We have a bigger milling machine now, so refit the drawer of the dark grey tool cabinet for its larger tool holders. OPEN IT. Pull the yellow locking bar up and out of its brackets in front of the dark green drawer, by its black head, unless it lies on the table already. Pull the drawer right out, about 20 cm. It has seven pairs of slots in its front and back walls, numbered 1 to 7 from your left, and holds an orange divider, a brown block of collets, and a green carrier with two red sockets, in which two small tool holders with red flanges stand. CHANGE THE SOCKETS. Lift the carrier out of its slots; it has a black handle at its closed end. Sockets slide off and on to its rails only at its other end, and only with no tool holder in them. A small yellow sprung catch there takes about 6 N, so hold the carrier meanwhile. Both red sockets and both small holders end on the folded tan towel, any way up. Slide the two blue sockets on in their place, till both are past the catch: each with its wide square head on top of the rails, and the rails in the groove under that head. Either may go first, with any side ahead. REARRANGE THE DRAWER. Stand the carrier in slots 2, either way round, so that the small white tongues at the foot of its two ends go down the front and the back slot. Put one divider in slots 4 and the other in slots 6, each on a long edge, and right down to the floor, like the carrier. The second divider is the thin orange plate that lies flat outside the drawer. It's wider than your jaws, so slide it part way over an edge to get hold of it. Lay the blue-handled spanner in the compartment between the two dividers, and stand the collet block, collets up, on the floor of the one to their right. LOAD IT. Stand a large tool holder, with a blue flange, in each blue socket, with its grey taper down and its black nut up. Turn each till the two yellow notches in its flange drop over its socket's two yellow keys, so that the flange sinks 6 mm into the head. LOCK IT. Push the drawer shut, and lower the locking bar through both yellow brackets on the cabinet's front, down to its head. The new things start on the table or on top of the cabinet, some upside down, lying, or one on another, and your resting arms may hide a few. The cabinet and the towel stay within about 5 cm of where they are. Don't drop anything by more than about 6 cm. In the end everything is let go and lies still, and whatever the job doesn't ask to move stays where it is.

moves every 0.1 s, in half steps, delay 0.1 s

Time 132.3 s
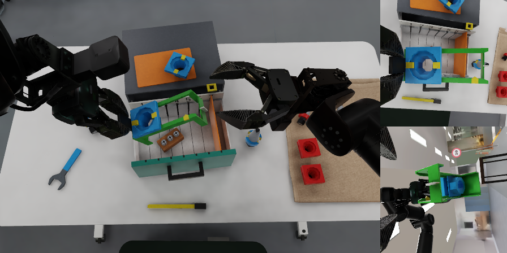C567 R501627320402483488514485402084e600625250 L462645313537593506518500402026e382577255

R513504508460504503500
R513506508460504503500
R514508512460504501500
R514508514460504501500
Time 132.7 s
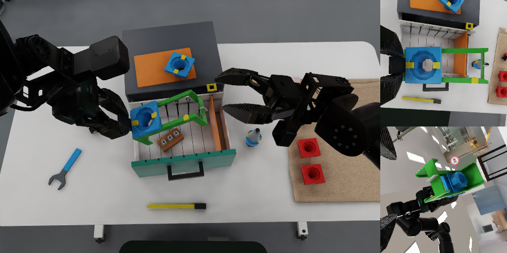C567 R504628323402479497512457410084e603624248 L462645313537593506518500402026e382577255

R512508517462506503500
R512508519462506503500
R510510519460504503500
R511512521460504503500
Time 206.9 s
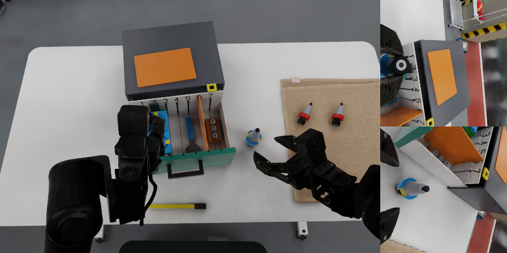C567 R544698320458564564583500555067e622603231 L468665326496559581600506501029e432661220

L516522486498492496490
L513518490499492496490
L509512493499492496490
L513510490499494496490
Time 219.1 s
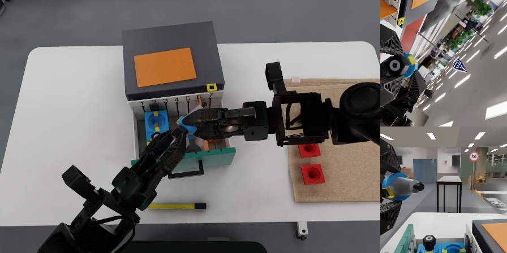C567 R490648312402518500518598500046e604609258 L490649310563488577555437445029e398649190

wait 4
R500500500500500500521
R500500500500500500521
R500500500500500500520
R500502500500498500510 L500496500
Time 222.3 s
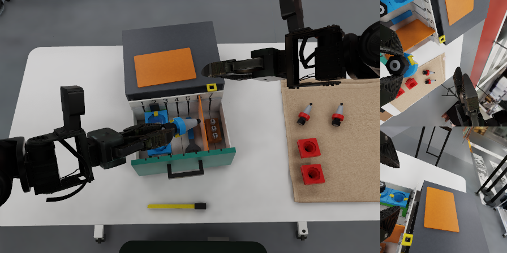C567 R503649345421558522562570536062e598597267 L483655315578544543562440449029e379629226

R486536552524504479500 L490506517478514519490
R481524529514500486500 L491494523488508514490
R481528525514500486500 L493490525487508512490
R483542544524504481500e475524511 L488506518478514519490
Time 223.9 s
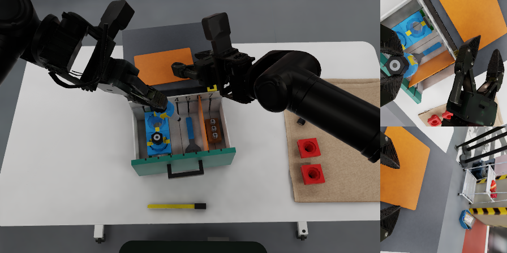C567 R490674374452561563585514551061e578609275 L475660330546589498582456462029e410597275

L489520526493500537490e594426539
L479520527499498542490
L478530519503498540490
L485530510504500534490
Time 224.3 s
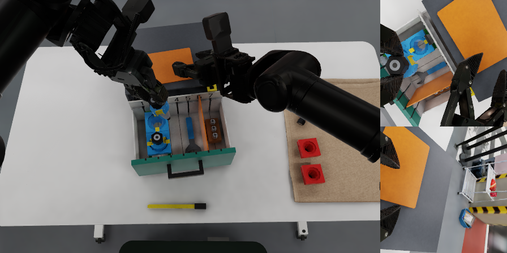C567 R490674374452561563585514551061e578609275 L474664334525597495590475464029e424588281

L489524505503500524490
L488518503502500516490e518484502
L490516503503500512490e508482501
L486514502503502512490
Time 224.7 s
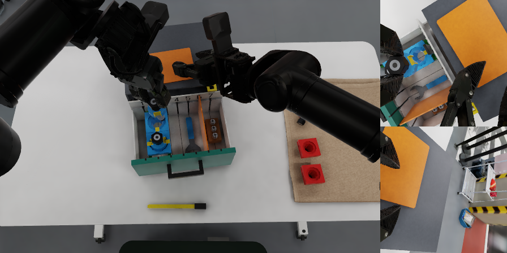C567 R490674374452561563585514551061e578609275 L472669335509600498593491464029e430586282

L490514499502502512490
L492512501501502510490
L496512499503502508490
L492512501503500508490
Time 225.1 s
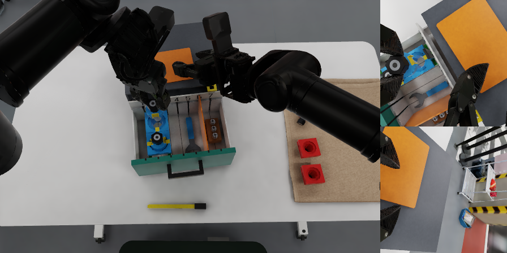C567 R490674374452561563585514551061e578609275 L471671335503600500593497462029e432585282

L494506497e502492500
L496502499e504490499
L496496501
L496498501
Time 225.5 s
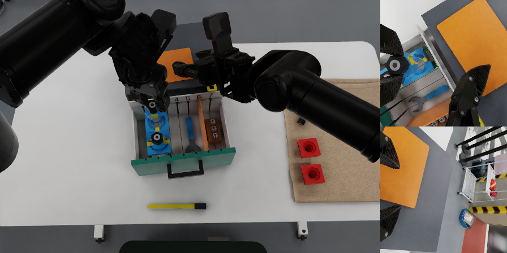C567 R490674374452561563585514551061e578609275 L470673335500600500593500462029e431585282

hold
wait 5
L500514502500502500490
L500528502500504498490
L504542498
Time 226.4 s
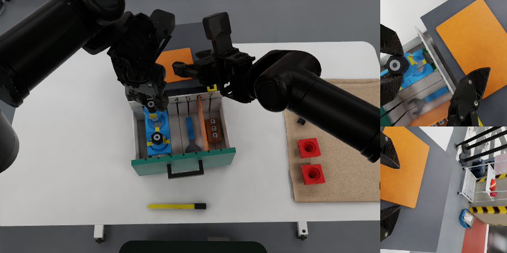C567 R490674374452561563585514551061e578609275 L469674336500600501592500461029e432585282

L505546495
L506532497
L506526497
L504526501
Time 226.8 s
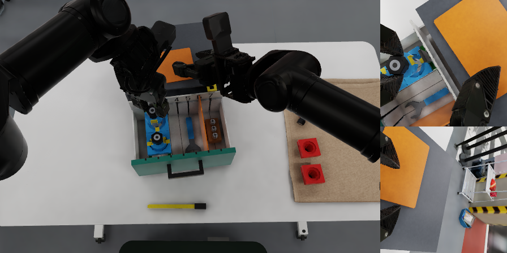C567 R490674374452561563585514551061e578609275 L469681335501600500592499460029e432589282

L504528499e512506500
L506522499e512502500
L500516500
L500516500
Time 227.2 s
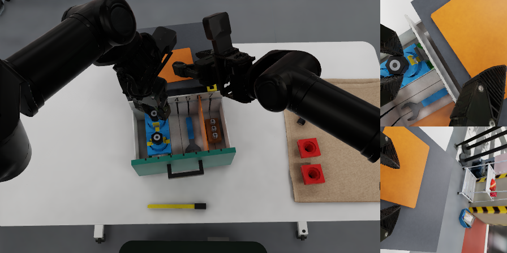C567 R490674374452561563585514551061e578609275 L470686335501600500592499461029e433590282

L502516500
L502516498
L502516500
L502512500
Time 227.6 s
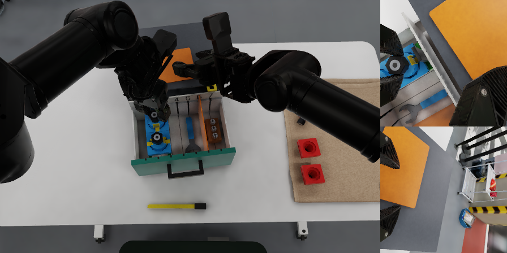C567 R490674374452561563585514551061e578609275 L470689335501600500592499461029e434591282

L502506500
hold
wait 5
R498516500 L502500500500500500518
R498530502 L500500500500500500518
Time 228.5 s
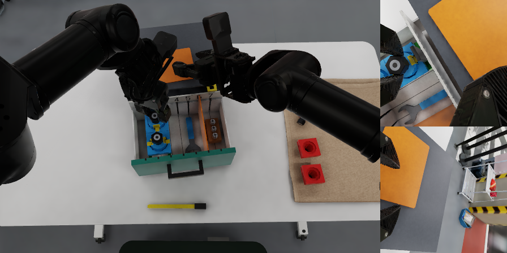C567 R490674374452561563585514551061e578609275 L470690335501600500592499461029e434592282

R498536498 L500478500500500500516
R498530496 L500456498500500500507
R498520498 L498442500
R496516497 L496442502
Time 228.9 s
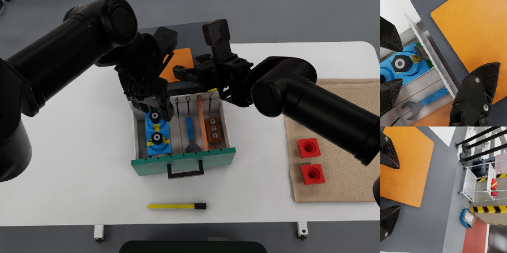C567 R490680374452561563585514551061e576612274 L471684335501600500592499461045e432589282

R498508498 L494458503512510502500
R498504498 L493472505527520505500
R498504496 L489480495529524504500
R498504496 L489480493529524502500
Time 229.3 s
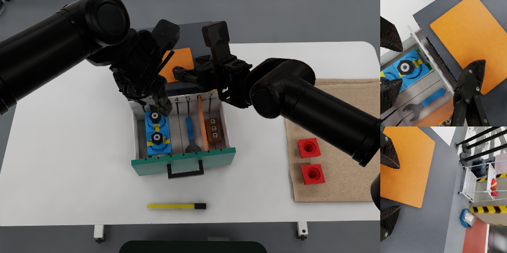C567 R490681374452561563585514551061e576612274 L469677336499599512588507453045e423584280

R498504496 L485482496529526502500
R498504496 L481484494529526504500
R498504496 L481484494529524504500
R499504496 L479484495529524504500
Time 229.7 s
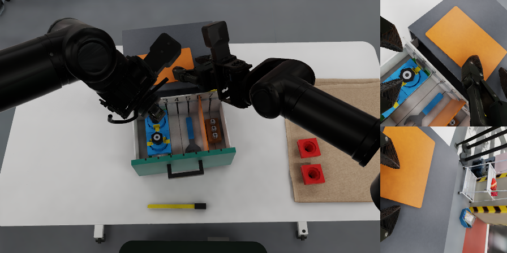C567 R490681374452561563585514551061e575612274 L466674336500594533578521441045e408583275

R500504498 L475486495527526507500
R500504498 L475488491527526507500
R500504498 L475490491527524507491
R500504498 L473492491527524507491
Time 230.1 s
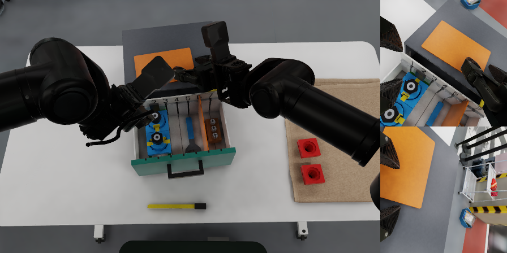C567 R490681374452561563585514551061e575612274 L462670337503585553565538434044e397584269

R500504498 L471496492525524509487
L468498490525524509492
R500504498 L471498492526522511490
L469502492526522511493
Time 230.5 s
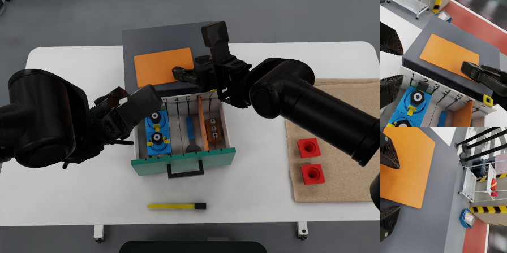C567 R490681374452561563585514551061e575612274 L456668337509572568550556434032e387586261

L473504495526522511495
R502504498 L469510494526520513500
R502504498 L471512496526520513500
L471518496526518513500e470528457
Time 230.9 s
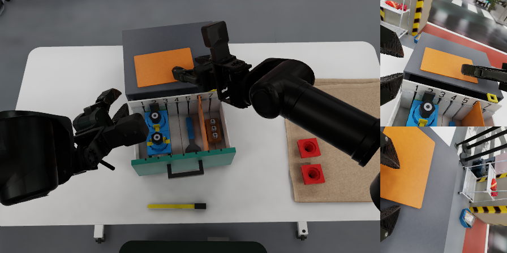C567 R490681374452561563585514551061e575612274 L451666339516555582532576443027e379590252

L471522498528516513500e477530463
L473528497526516513500
L472532502528516515500
L473532507530514512500
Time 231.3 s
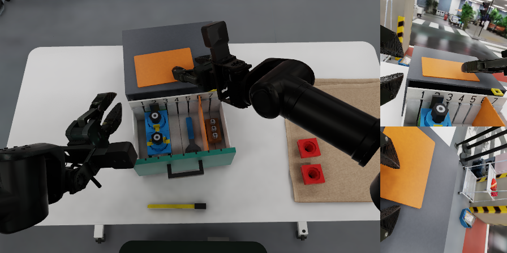C567 R490681374452561563585514551061e575612274 L448668340523539589520588456027e376594247

L475540509528512513500
L477542513530512512500
L486542514528514513500
L485542510524510511500
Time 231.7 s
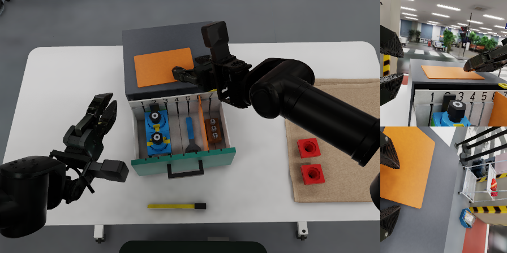C567 R490681374452561563585514551061e575612274 L444674344530518594507598479027e377600248

L489532509519508508500
L495528507515508504500
L495522507513506504500e510528503
L495518507511504505500e510526503
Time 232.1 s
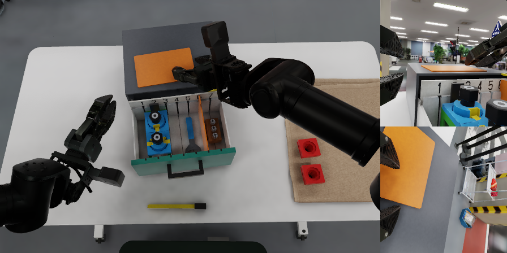C567 R490681374452561563585514551061e575612274 L442678346535508593503599490027e380605251

L495514507510504503500
L497512506510504503500
L497516506510504503500
L499510504506502501500
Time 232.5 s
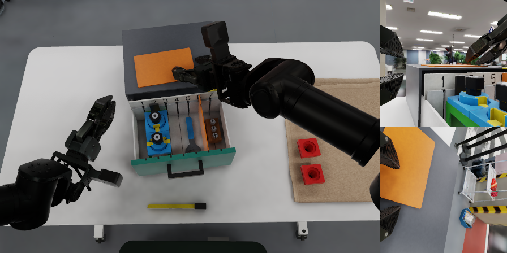C567 R490681374452561563585514551061e575612274 L441681347538501593500600499027e383609252

L500506502
hold
hold
hold
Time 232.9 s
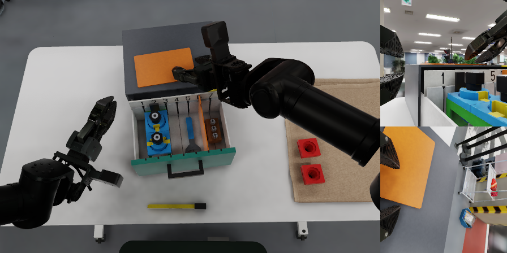C567 R490681374452561563585514551061e575612274 L442682348538500593500600500027e384611252

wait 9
R500506498
R498508498
R492508497
R487508494
R481508492
R474508489
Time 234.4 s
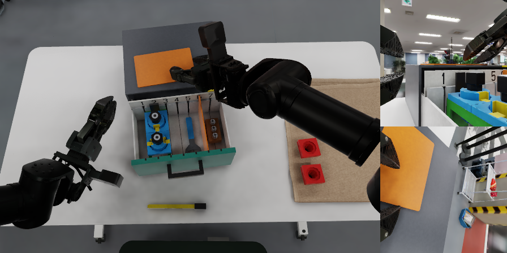C567 R488681375452561564585513551061e574613275 L442682348538500593500600500027e384611252

R468508488
R468508488
R466508488
R468508490
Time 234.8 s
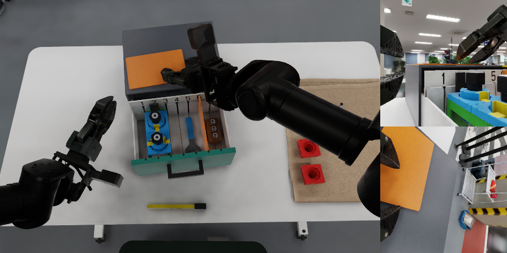C567 R482681373452560564585513551061e570613275 L442682348538500593500600500027e384611252

R466508488
R466508490
R466508488
R468508488
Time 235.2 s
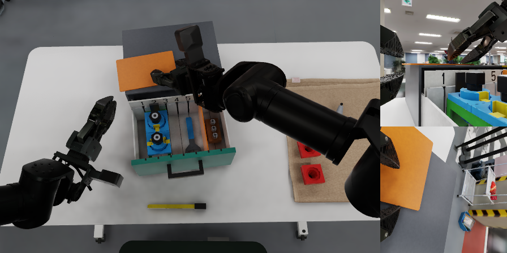C567 R475681372452560564585513551061e566614276 L442682348538500593500600500027e384611252

R468508490
R470508490
R481508492
R487508494
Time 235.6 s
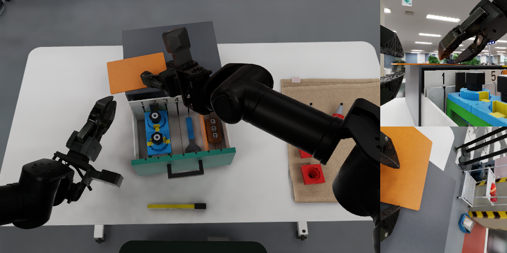C567 R468681371452560564585513551061e561614277 L442682348538500593500600500027e384611252

R487508494
R485508492
R489508493
R489508493
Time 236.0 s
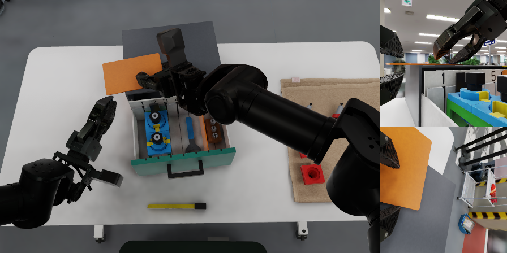C567 R466681370452560564585513551061e559615277 L442682348538500593500600500027e384611252

R489508493
R489508493
R495508495
R499508496
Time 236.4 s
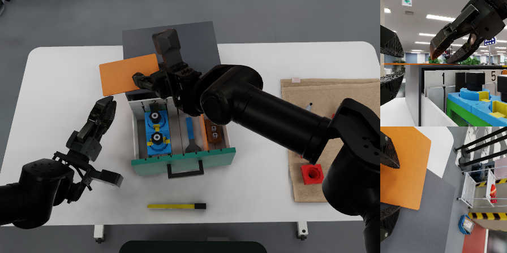C567 R464681370452560564585513551061e558615277 L442682348538500593500600500027e384611252

R501508496
R501508496
R501508496
R501508496
R501508496
R501508496
R501508496
R501508496
R501508496
R501508496
R501508496
R508494497
R516478498
R523454503
R522432511
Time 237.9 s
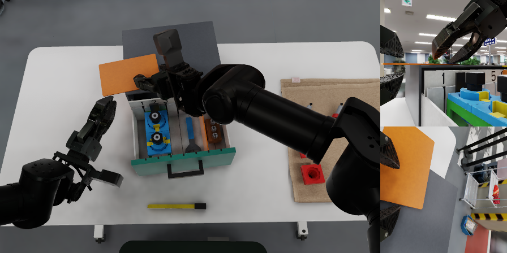C567 R466680368452562562585514551061e560614277 L442682348538500593500600500027e384611253

R508442515 L509498521500504500500
R501470510 L516496544502508500500
R499488506 L518494548502506500500
R501488506 L517496538
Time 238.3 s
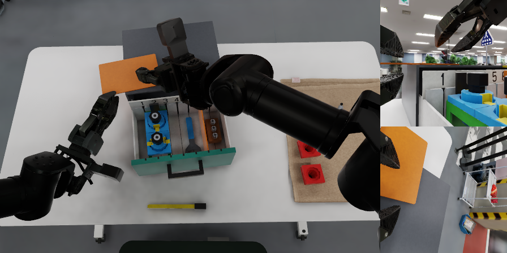C567 R467674369452562562585514551061e563611278 L443682353540500591500600500027e386611254

R501488508 L510498519
R501488508 L505498507
R501490506 L500502500500500500474
R501492506 L500502500500500500474
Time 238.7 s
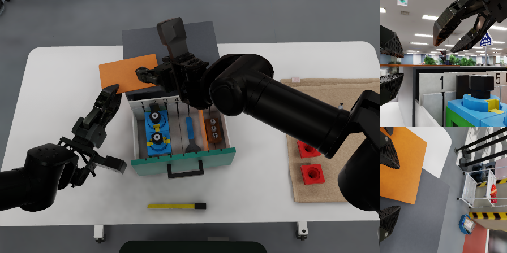C567 R467673369452562563585514551061e563611278 L445681356541499591500600501019e388612257

R501494504 L502500500500500500482
R500496502
hold
hold
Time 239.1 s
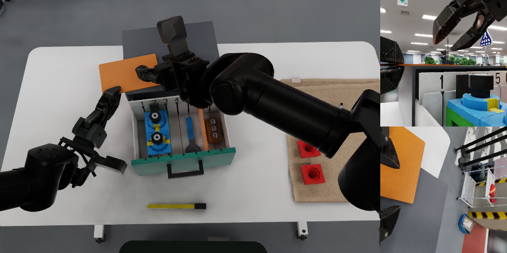C567 R467672370452561563585514551061e563611278 L445681356541499591500600500003e388611257

L500490500
L500480500
L496464501
L496454501
R506488497493514505500 L496466501
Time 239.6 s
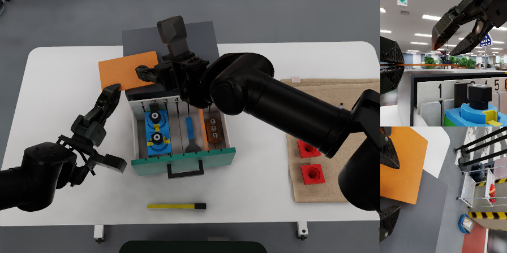C567 R467672370452561563585514551061e563611278 L446677356541500591500600500003e386609256

R513476494483526510500 L496486501
R516470486480528515500 L496502499
R522474481480528515500
R526480470478530517500
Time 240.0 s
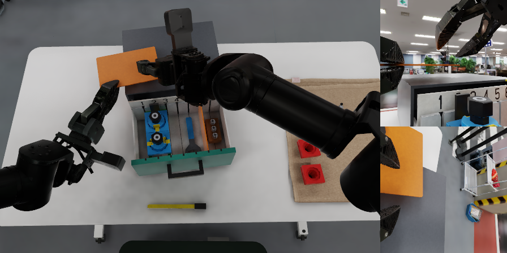C567 R471668368459565564591525533061e565612277 L445674356541499591501600501003e385607255

R528480464478530517500
R533486458478528515500
R532486454478528515500
R538492447478528515492
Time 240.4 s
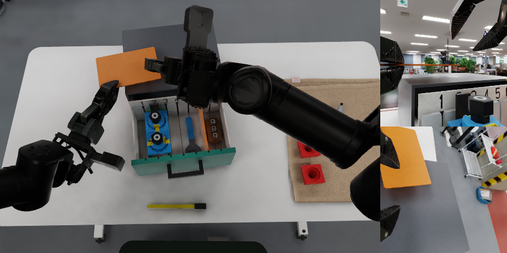C567 R479664360467572561592539504061e572617273 L445674356541499591500600501003e384607255

R539494443478528515492
R541498440480528515488 L502486498493492489498
R541500440480526515492e531542462 L503472496485484480498
R525502459485516510495e519530473 L510468497492490483498
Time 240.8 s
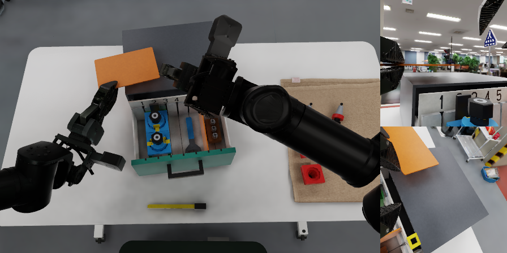C567 R488663349472578555586546478050e579623268 L445673356535502594507600495003e383606254

R525504461485516510492 L513464494492490483498e486498484
R536504451483522512493 L513464488485484478498e483498480
R529506458487516510495 L517466488490488481498
R527508456485516510492 L521464487492488481498
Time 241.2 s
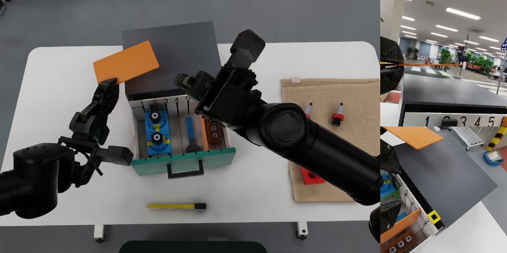C567 R494663342473581551580549464044e583627262 L446667354528505596518598489003e381605251

R538508449481522512493 L520462483487482477498
R531510458485516510495e534498480 L526462485492488481498
R531510456485516510500e536492481 L528460484492490481498
R540510451483522510500 L524464479485484478498
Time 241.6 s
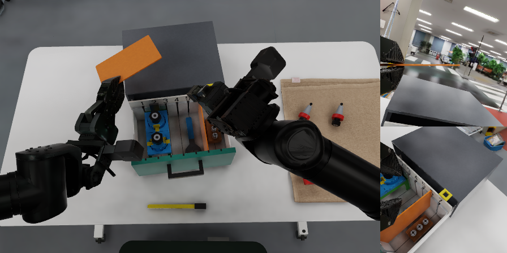C567 R502665332473585545569550447037e589630257 L450661351518511598534593483003e380604251

R529512456487516508500 L528462484492490481498
R529512456485516510500 L532462484492490481498
R538514449481522512500e541490471 L531466478487484477498
R531514460485518510500e538482481 L536464483492490483498
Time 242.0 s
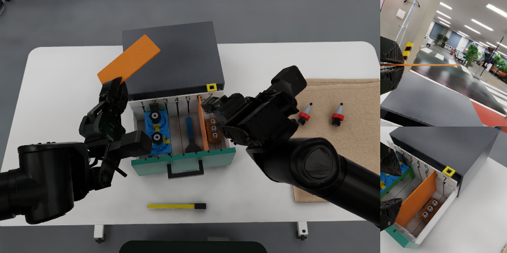C567 R509667323473588538555547431037e595630251 L454655346509518598549585480003e381604252

R531512458487516510500 L536468485492490481498
R538514451481520512500 L533472478487484477498
R529514462485516510500 L534472484492490483498
R530514464487518510500e531484474 L536474485492490481498
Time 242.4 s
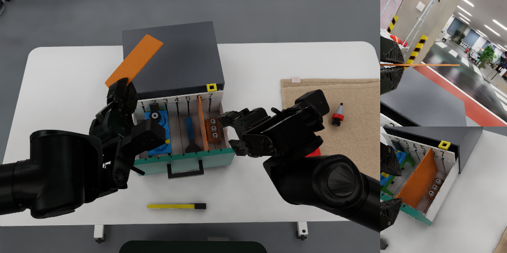C567 R516670315471590532543543420037e602628245 L459650343503525597561576479003e385605256

R538520453482522514500e540480465 L536478479487484475498e527524519
R532516464487516508500 L533478488492490481498e522524513
R530514464485518510500 L532484486490490481498
R537518455480524515500 L533490478485482476498
